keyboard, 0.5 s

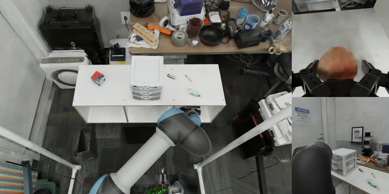R 301 1379 591, 8 78 62, 99 0 -13, 85. Camera 1116, -1 89 45, 100 1 0

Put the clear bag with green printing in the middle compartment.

> a2 r15 s18
